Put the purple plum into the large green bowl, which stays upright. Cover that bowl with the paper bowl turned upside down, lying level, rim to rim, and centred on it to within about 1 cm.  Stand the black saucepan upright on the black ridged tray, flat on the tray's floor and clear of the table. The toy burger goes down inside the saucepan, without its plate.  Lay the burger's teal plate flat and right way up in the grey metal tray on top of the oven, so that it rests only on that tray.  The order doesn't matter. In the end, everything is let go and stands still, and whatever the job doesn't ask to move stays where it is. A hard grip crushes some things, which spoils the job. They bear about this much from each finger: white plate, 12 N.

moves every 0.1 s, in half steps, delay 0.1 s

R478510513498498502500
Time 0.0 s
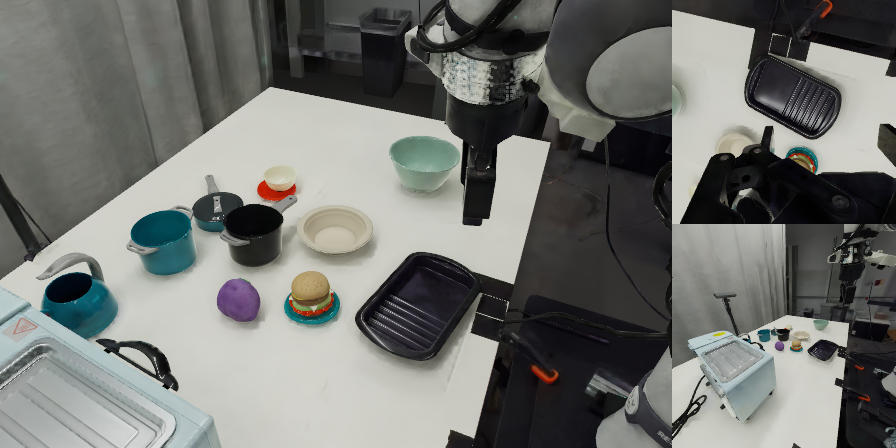C538 R541589373513596525483527405087e644517315

R456520524495496503500
R436532540494496503500
R425542548492496501500
R418544555490494501500
R420552556490492501500
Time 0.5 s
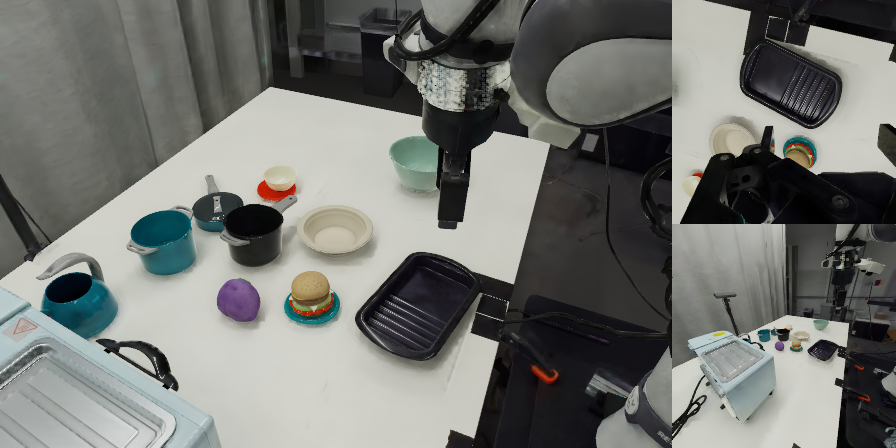C538 R532594377510597522484523404087e637514319

R426560556488492502500
R434566553488492502500
R437568550488492502500
R437568548487492504500
R435568546485490504500
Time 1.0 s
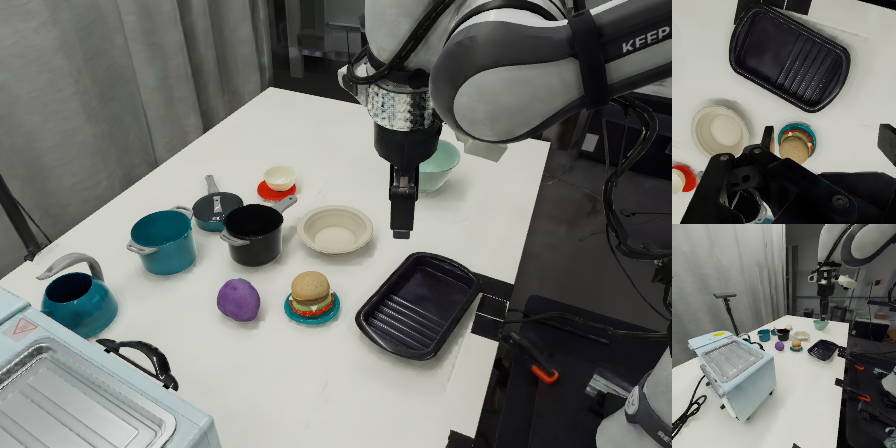C538 R522606385507598517488518402087e623509327

R431566545485492504500
R427562548485492504500
R422560550485492504500
R438542538489494505500
R438542538490494503500
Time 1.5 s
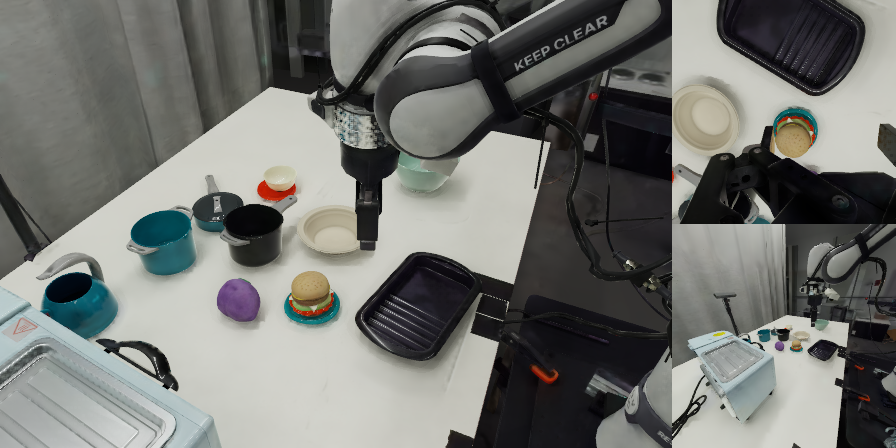C538 R511618392504599511492511401087e608507335

R436544540489494505500
R429550543487494504500
R444538537489496505500
R440544540490496503500
R436548542492494503500
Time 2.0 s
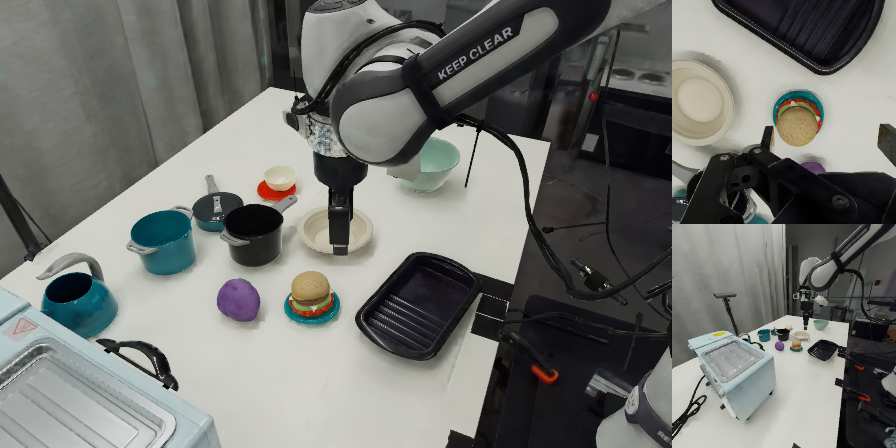C538 R502626398503600505495506400087e595509342

R427554546489494505500
R442542538492494503500
R455554532494496503500
R466558526495496503500
R473560519495498503500
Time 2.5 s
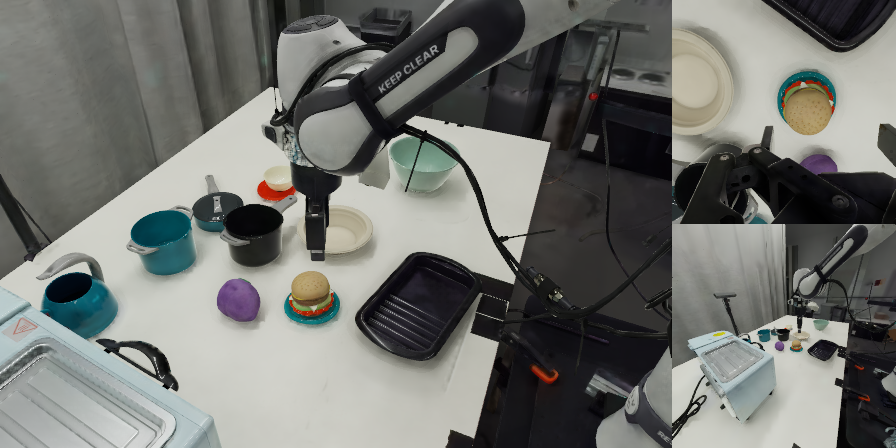C538 R493636404501600502498502400087e582513349

R477556517
R482546514
R484538512
R489530509
R489522507
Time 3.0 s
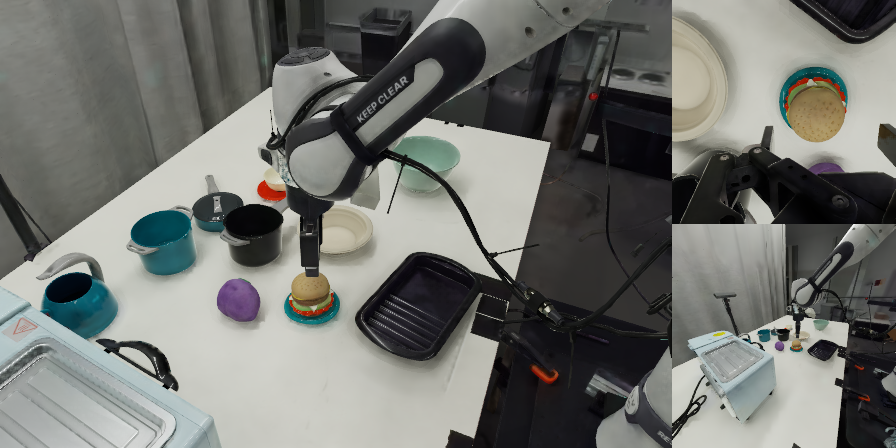C538 R491645405502600501498501400087e576516352

R491520507
R491518507
R491518505
R493518505
R493512505
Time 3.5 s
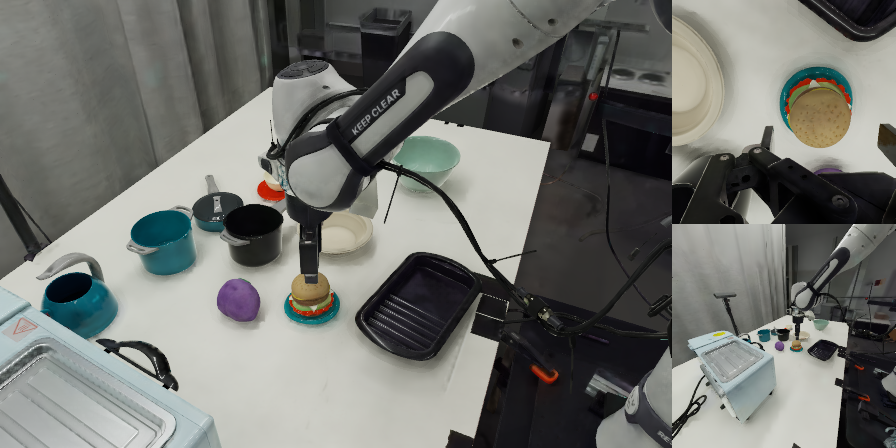C538 R490649405502600501498501400087e574517353

R493506505
R493502505
R493498505
R494498503
R494498503
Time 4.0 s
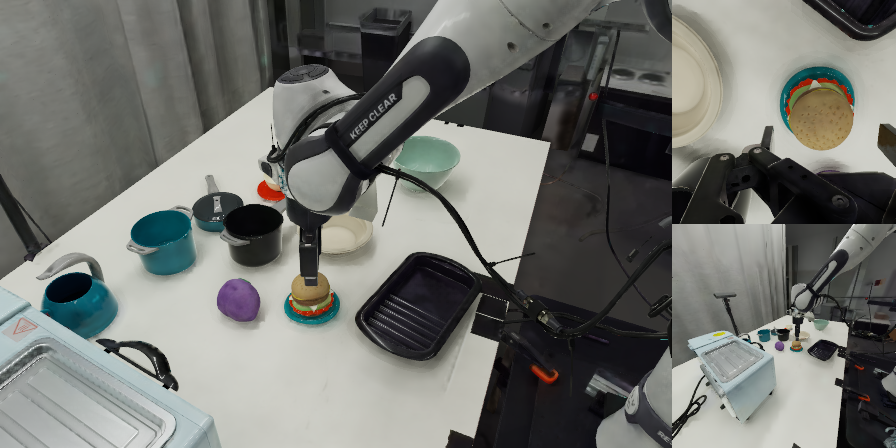C538 R490650406501600500498500400087e573518353

R496500501
hold
hold
hold
hold
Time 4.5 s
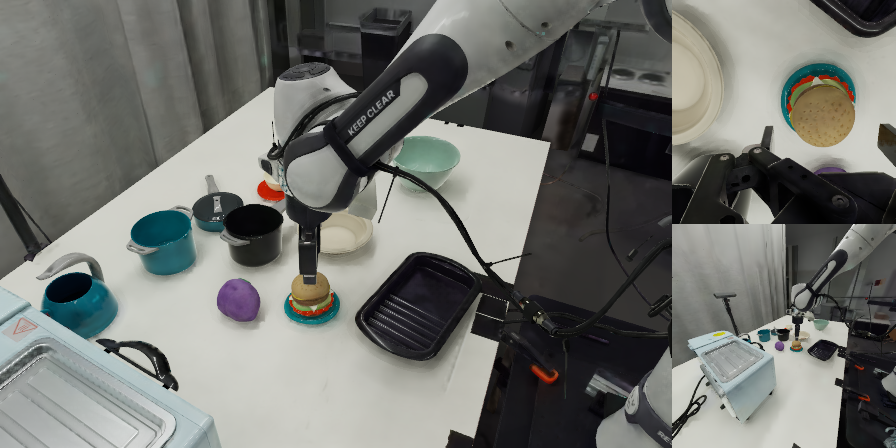C538 R489650406500600500498500400087e572518354

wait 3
R497522494
R494540487
R494542487
R495548489
R499544494
R501538496
R501532496
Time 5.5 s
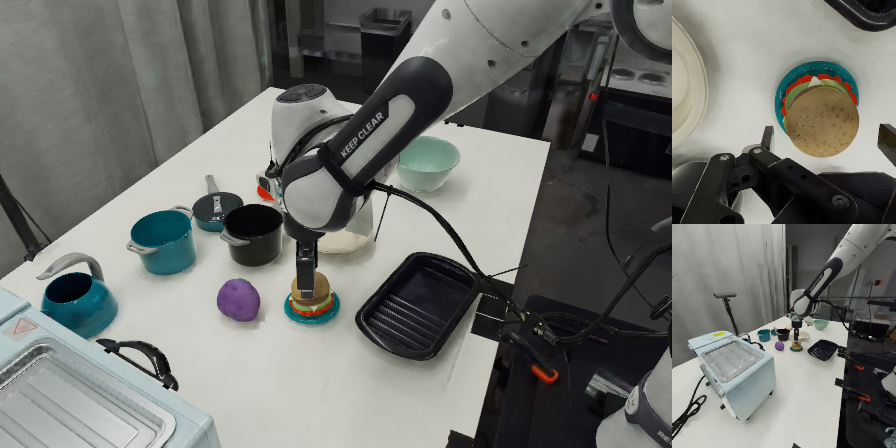C538 R488658405500600500499500400087e569521355

R501522496
R501518496
R500516498
R500516498
R502518498
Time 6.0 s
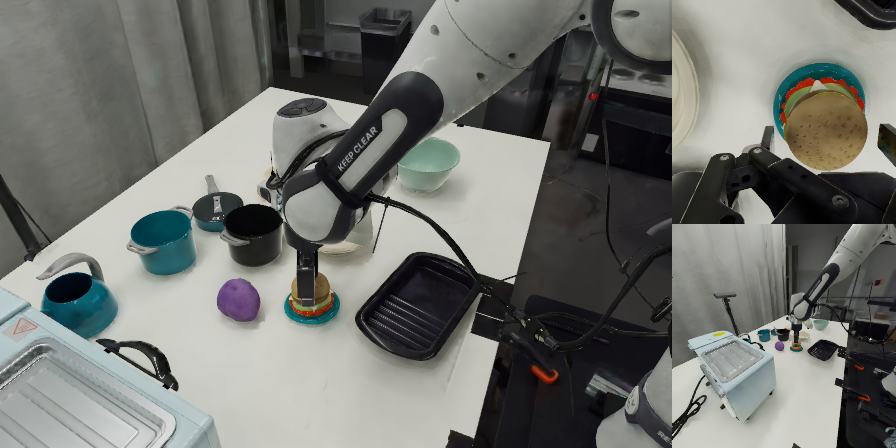C538 R488662404500600500499500400087e566523356

R502520498
R501514496500500500484
R501508496500500500484
R500502498498500500486
hold
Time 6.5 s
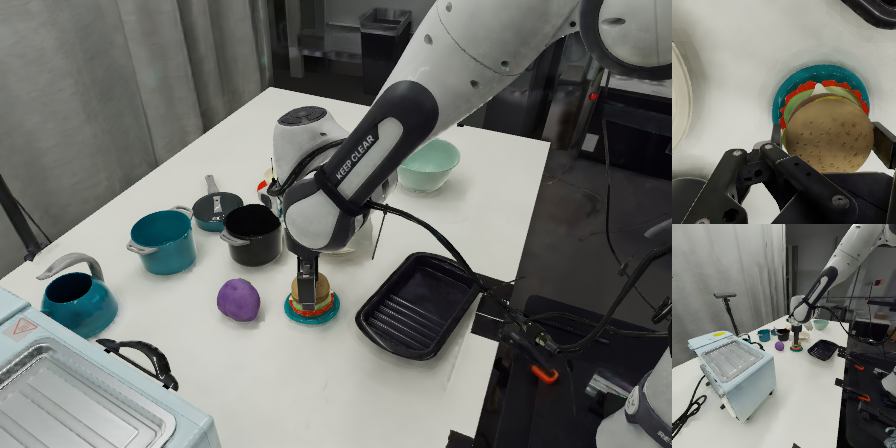C538 R488664404500600500499500400071e565524357

hold
hold
hold
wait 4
R502500498500500500460
R502500498500500500460
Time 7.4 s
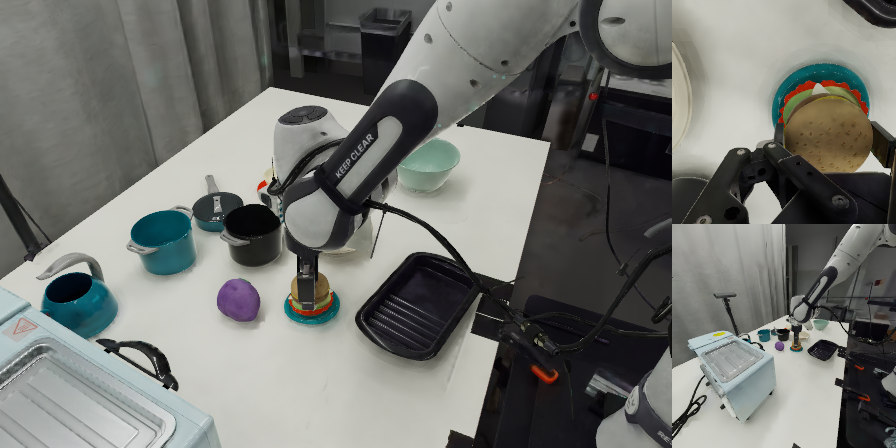C538 R488664404500600499499499400070e565524357

R502500498500500500460
R502500498500500500460
R502500498500500500460
R502500498500500500460
hold
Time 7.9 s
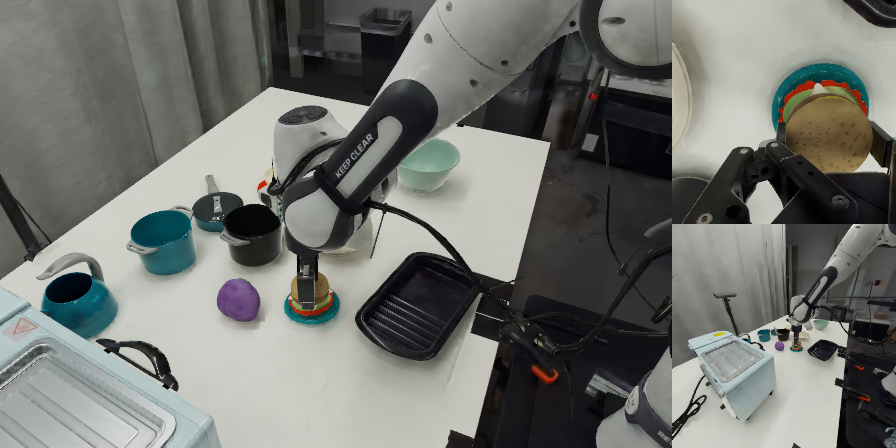C538 R488664404500600499499499400068e566523357

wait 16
R502474498
R502448498
R497408506500496500490
R490374513500494500490
R478348529502490500490
R468336544502486500490
R450350570504478501490
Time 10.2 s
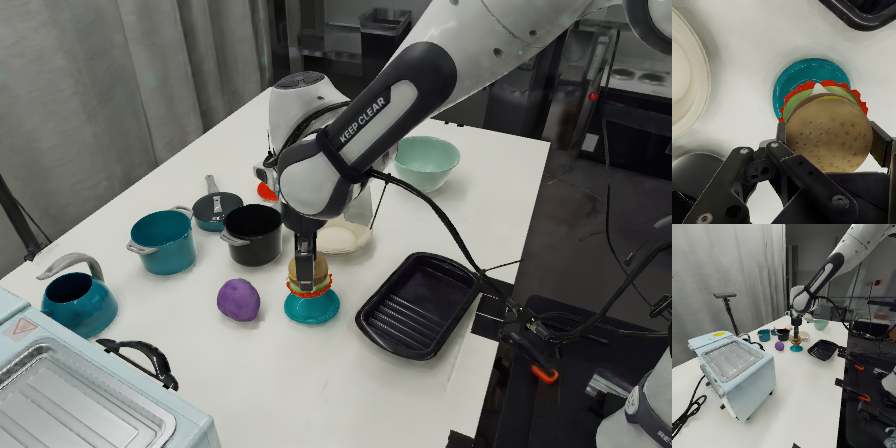C538 R487650404500600498502498400067e571519355

R437372590504472499490
R429416601504470499490
R425454605505470497490
R421486604505472497490
R432506583505480497490
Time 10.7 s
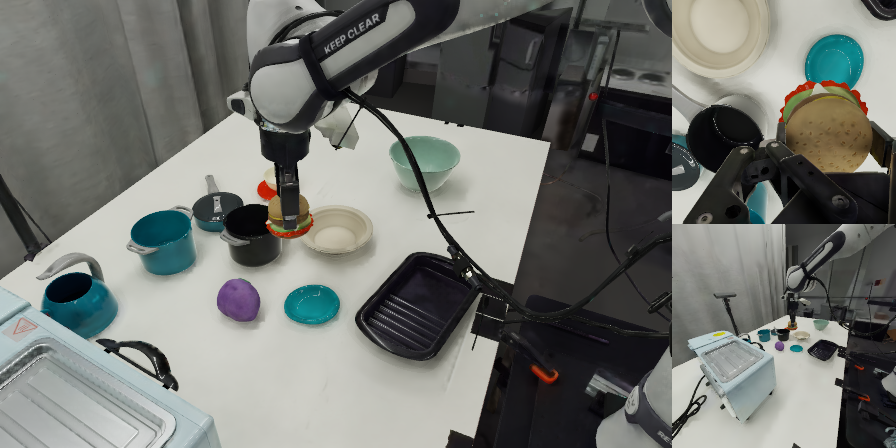C538 R479628416498600498518498402067e573518356

R430518583503480496490
R430518581503480496490
R432514581503480496490
R435512578505482497490
R449510564505486497490
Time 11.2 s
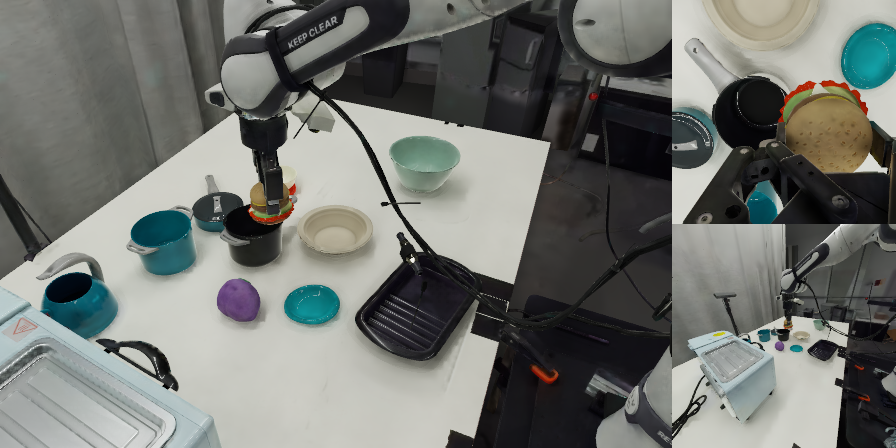C538 R470630427499600497531498405067e565526363

R454508554505488497490
R461506549505490497490
R463504547505492497490
R467504546505494497490
R472504545505494497490
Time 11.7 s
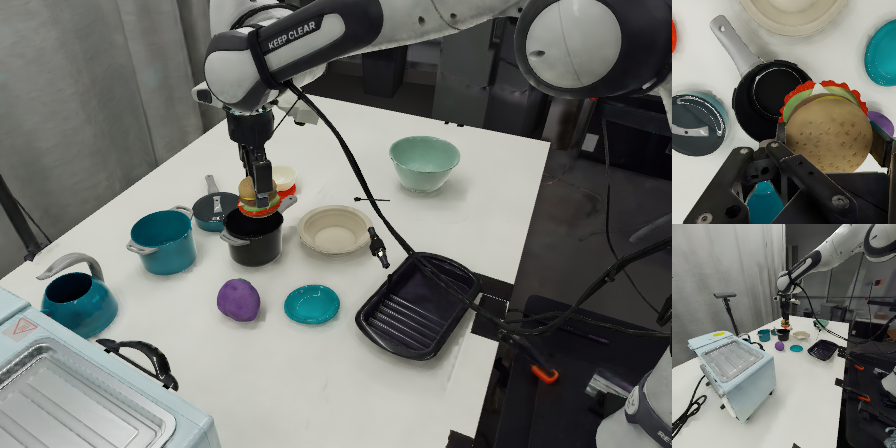C538 R464631433499600497537498407067e560533367

R474506543505494497490
R474506541506494497490
R474506539506494499490
R479504533506496497490
R484504528505498497490
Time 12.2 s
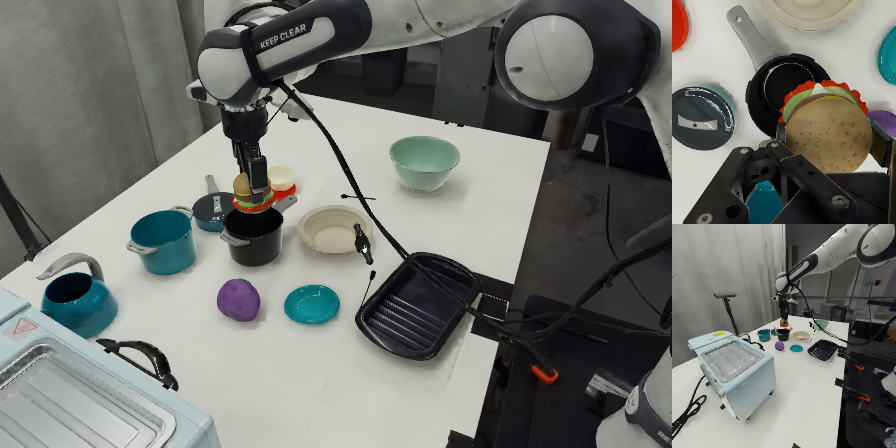C538 R462632436499600497540498409067e557536370

R488502527505500497490
R489502525505500497490
R491502523506500497490
R491504521506500497490
R491504519506500497490
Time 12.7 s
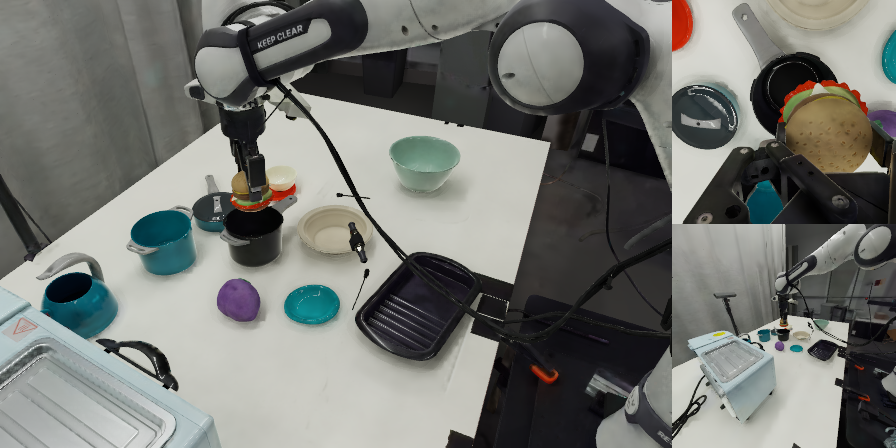C538 R461632438499600497541498409067e556538371

R494502513
R495500507
R497498504
hold
R502496498
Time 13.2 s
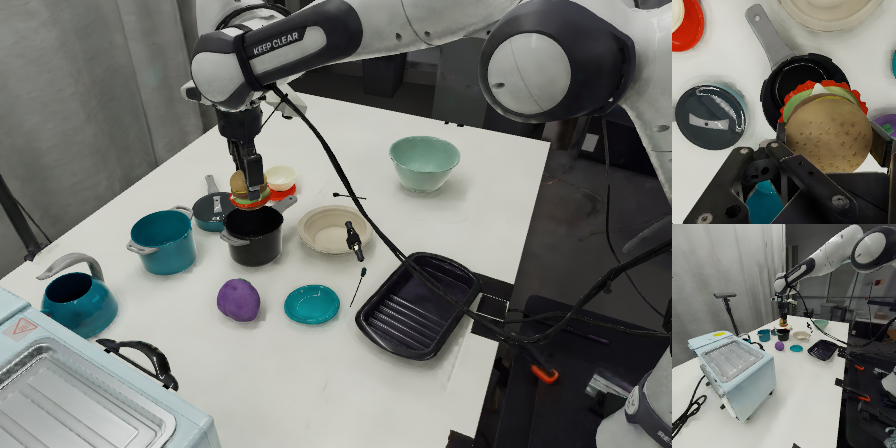C538 R460632440500600500542500409067e555540371

R503498496
R503498496
R503500496
R503500496
R504500499
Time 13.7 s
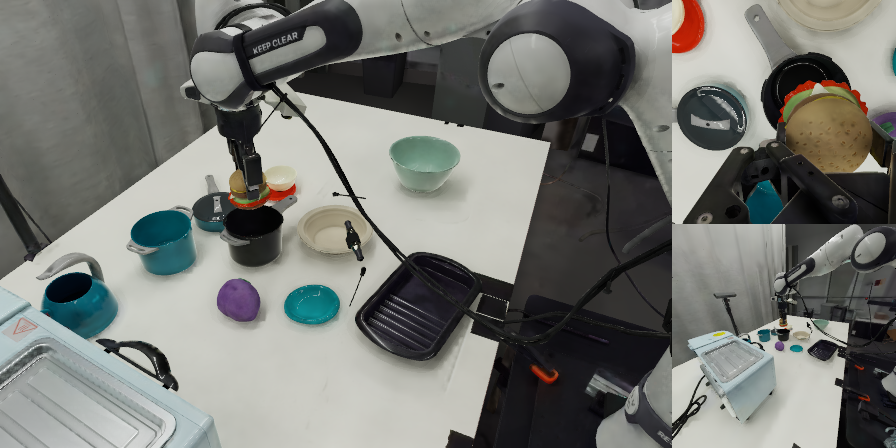C538 R459632440501600500541500409067e555540372

R504500499
R504500499
R504528503
R503558506
R501556508
R496576514
R492586515
R490570513
R490570511
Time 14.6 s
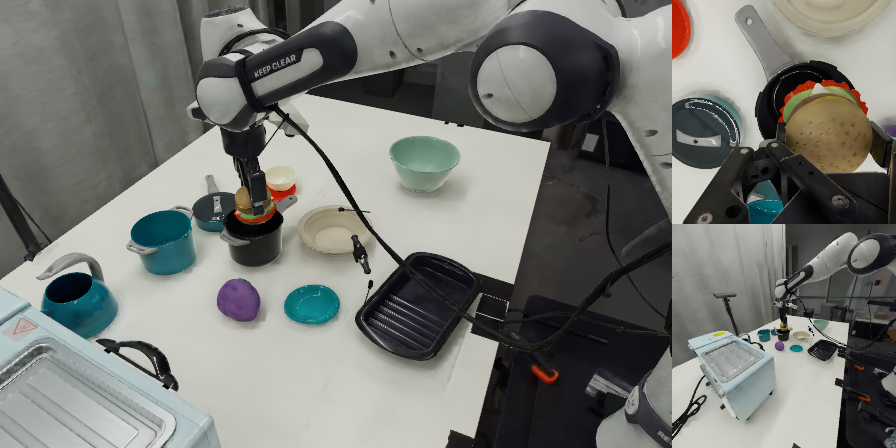C538 R461643441502600499540498408067e553543373

R488564511
R491550509
R491546509
R491542509
R493538509
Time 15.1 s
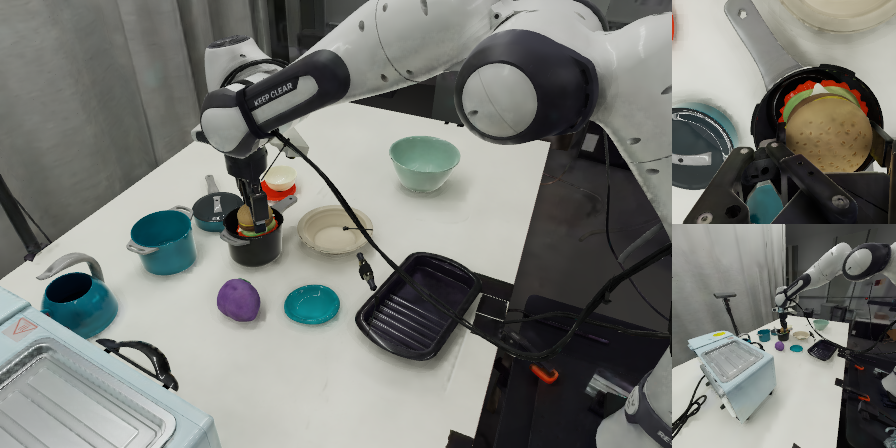C538 R461653441502600499540498408067e551548375

R493534507
R493530507
R493528507
R493526507
R493526507
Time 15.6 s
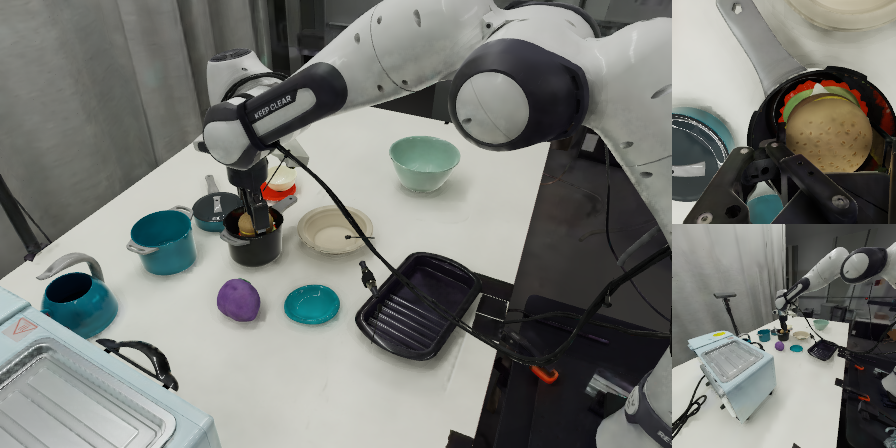C538 R460658441502600499540498408067e550550375

R493526507
R493522507
R493516507
R493512507
R493508507
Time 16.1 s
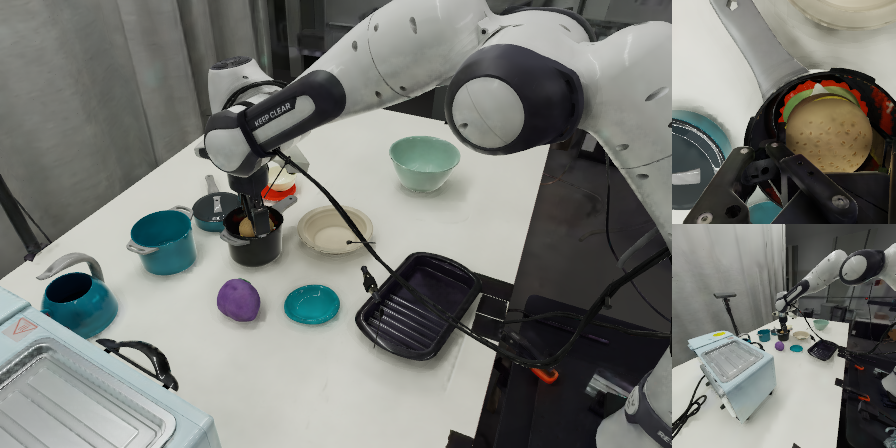C538 R460661441502600499540498408067e550551376

R495506505
R497504504500498502514
R500502502500498502509
R500500502500498502509
hold
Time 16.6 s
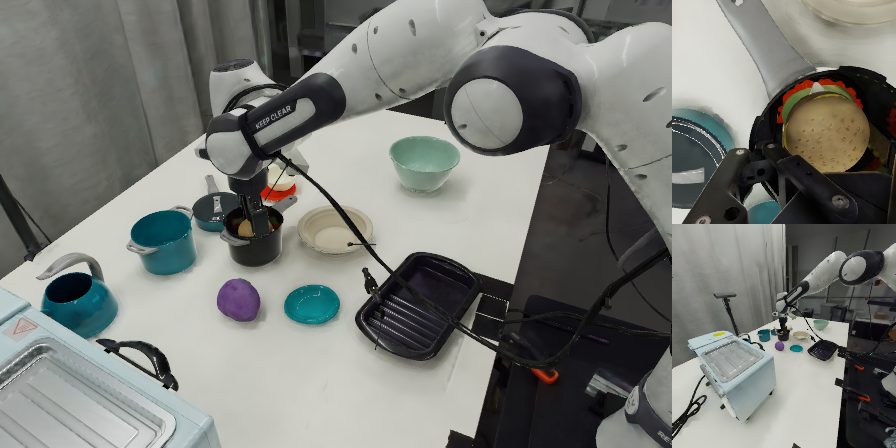C538 R459661442500600500540500408074e550552376

hold
hold
hold
hold
hold
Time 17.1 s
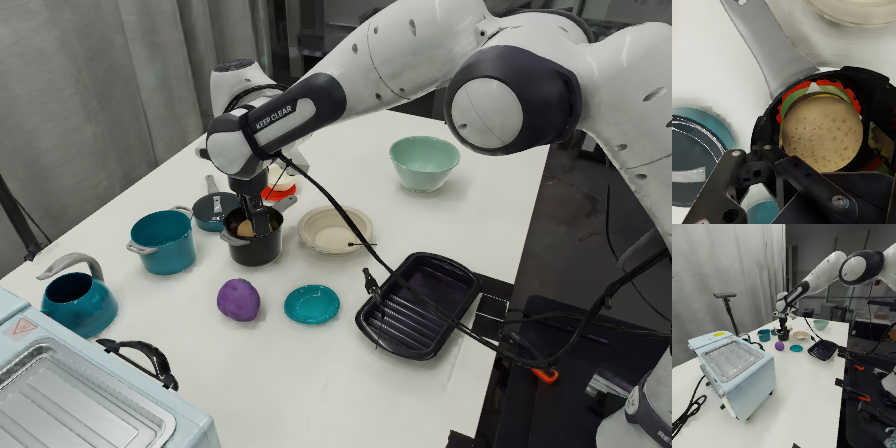C538 R459661442500600500541500409076e550551376

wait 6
R500476498
R500452498
R500422498
R505398497
R516382484496492497460
R526376471497482495460
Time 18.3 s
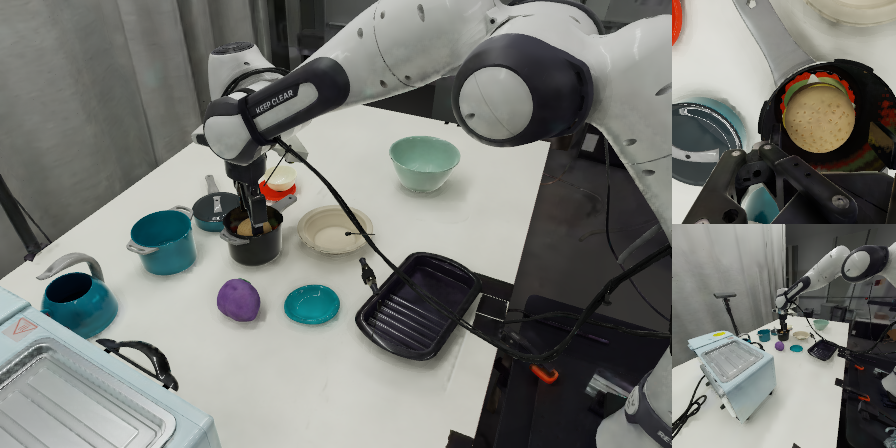C538 R458653443498600501541501409075e552547375

R543388453497468495460
R559402437499460496466
R565450436499460494476
R566486445499466494486
R554508461501478494500
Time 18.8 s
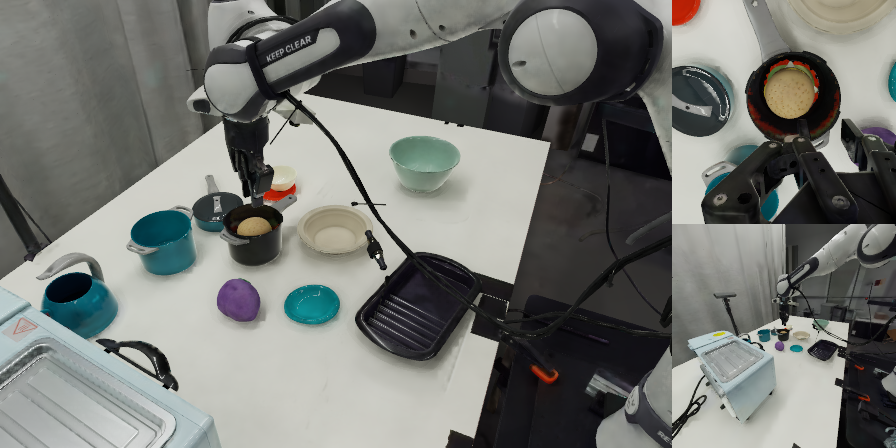C538 R463635436498600499558500419031e558536370

R537526481503486496500
R523530495503494496500
R514528502
R507522505
R503518508
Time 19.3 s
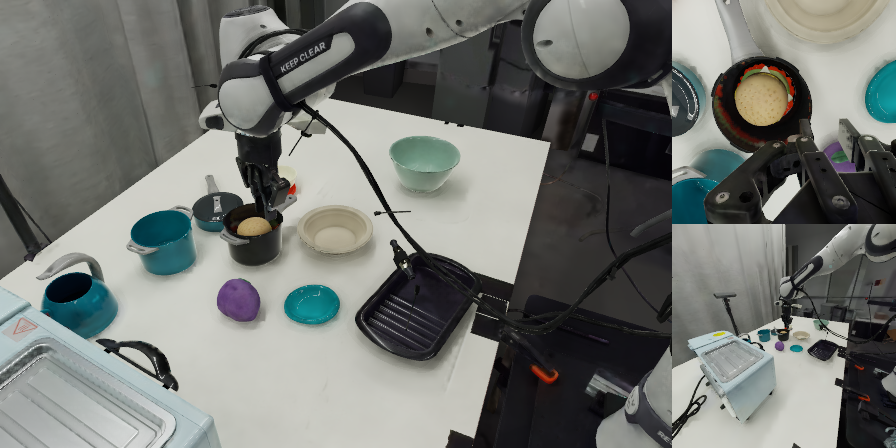C538 R468639431500600498564498423029e561532368

R501518508
R499520510
R499522510
R496518512
R496514514
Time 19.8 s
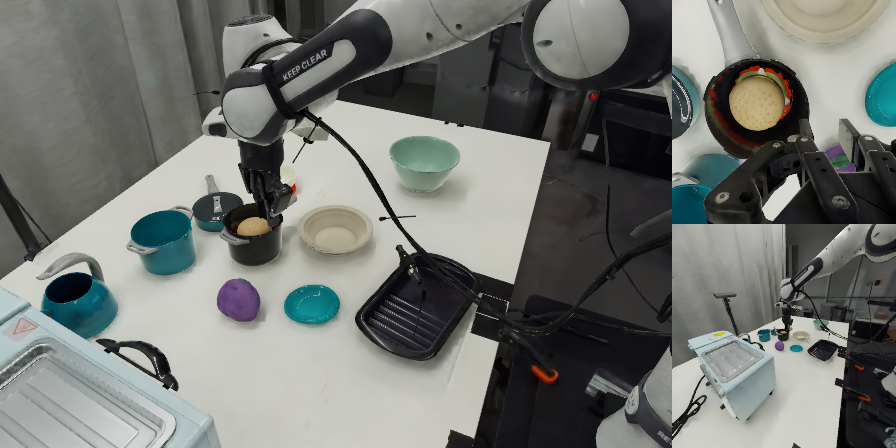C538 R469642430500600498564498423029e561532369

R494508513
R494506513
R494506513
R494506511
R493504509
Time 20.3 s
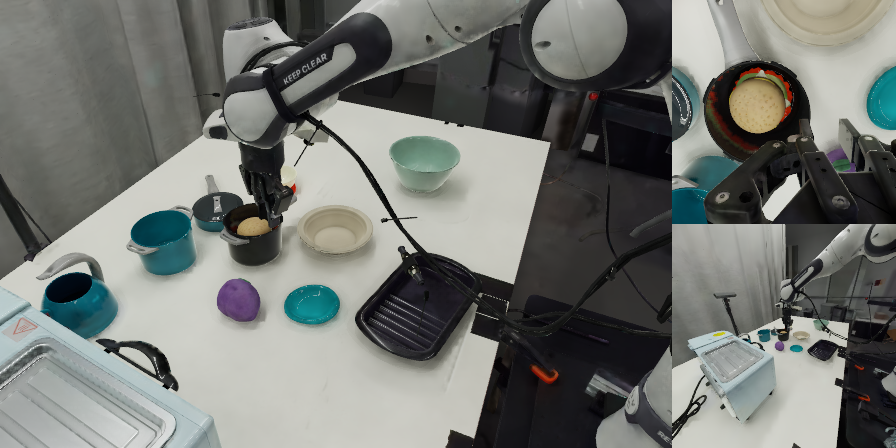C538 R469643431501600499565499424029e561532369

R493502507
R493500505
R495498503
hold
hold
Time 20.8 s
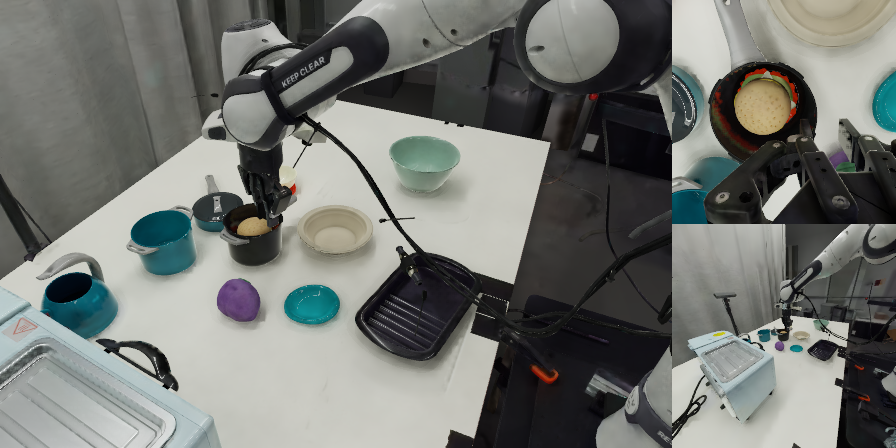C538 R468643432500600499565499424029e560533369

hold
R503500496
R503500496
R505500497
R504500499
R504500499
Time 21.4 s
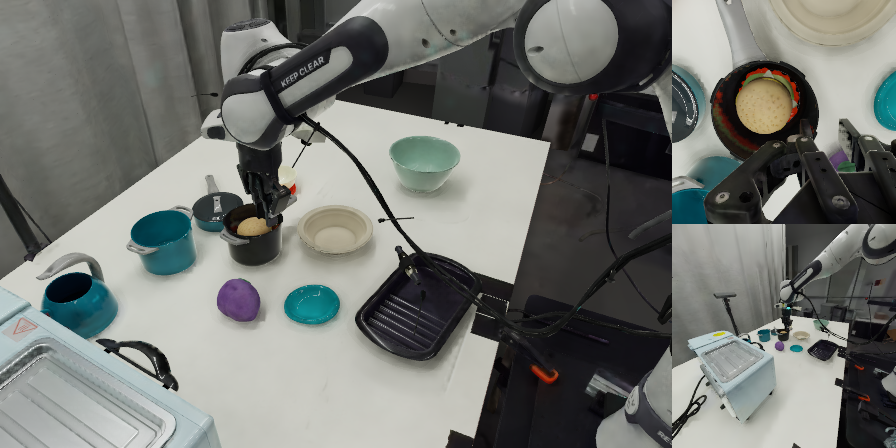C538 R468643432500600499564499423029e560533370

hold
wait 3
R500518502
R500532502
R500538502
R497542504
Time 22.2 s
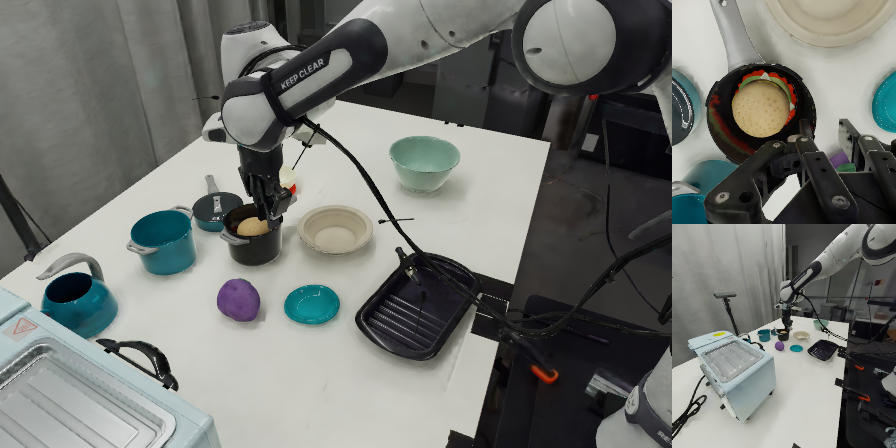C538 R469645432501600498564498423029e560534370

R493540505
R491534507
R491528507
R491524507
R491522507
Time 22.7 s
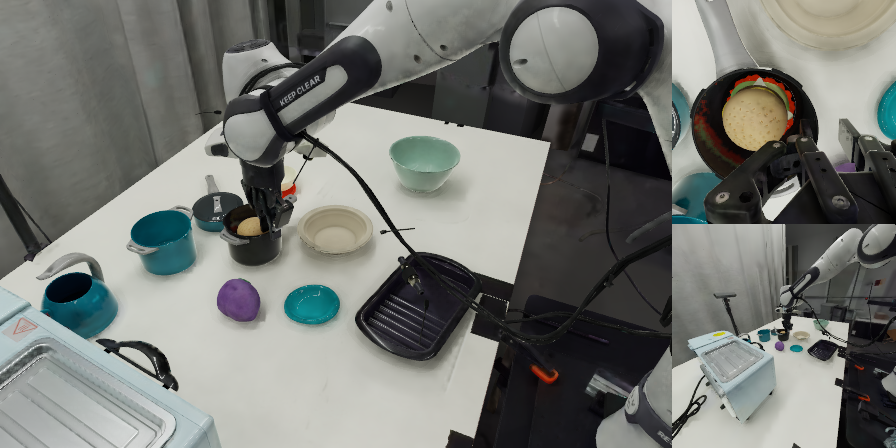C538 R469652432502600498564497423029e558537371

R491522507
R493522507
R493518507
R493512507
R493508505503500505470
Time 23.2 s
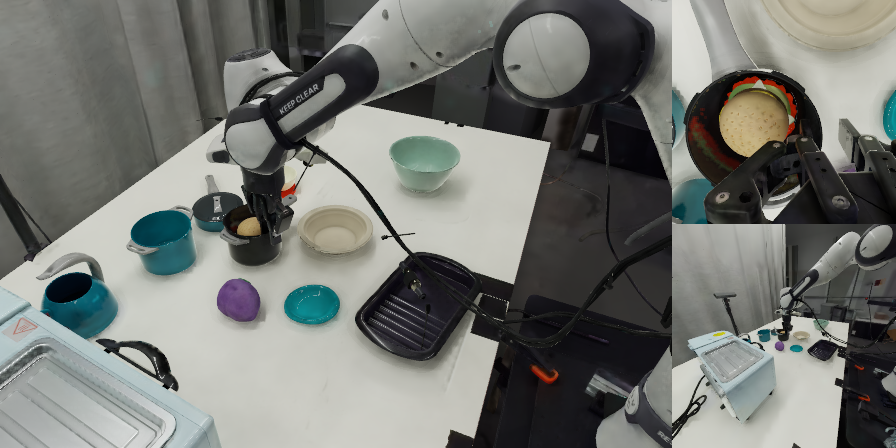C538 R469655432502600498564497423029e557538372

R491504505503500505470
R493504505503500505473
R495504503504500503483
R498504500502500502493
R504506499
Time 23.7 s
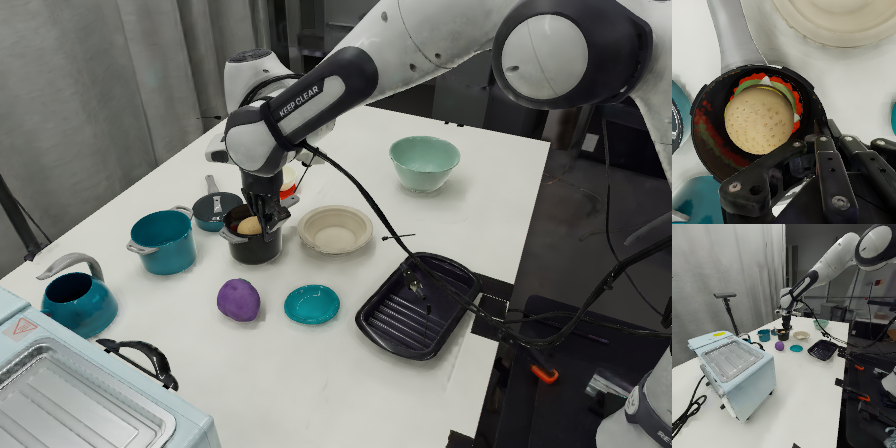C538 R468655433500600499564499423003e557538372

R505506497
R505506497
R505504497
R505504497
R505504497
R505504497
R505504497
R505504497
R505504497
R505504497
R505504497
R505504497
R505504497
R505504497
R505504497
R505504497
R505504497
R505504497
R505504497
R505476497
R505446497500502498497
R528410486500514500497
R550376477500524500497
R573370466500532500497
